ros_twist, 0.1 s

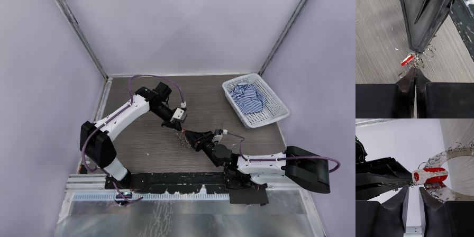R 191 -18 178, 84 54 -7, -14 8 -99, 15. L 210 21 189, -35 -73 -58, -90 43 0, 2. Camera -113 15 856, 49 2 -87, 0 -100 -3

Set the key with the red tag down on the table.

right_twist: {linear: {x: 0.006, y: -0.004, z: -0.002}, angular: {x: 0.21, y: 0.34, z: -0.15}}
right_gripper: {position: 0.016}
left_twist: {linear: {x: 0.000, y: 0.000, z: 0.000}, angular: {x: 0.00, y: 0.00, z: 0.00}}
left_gripper: {position: 0.000}
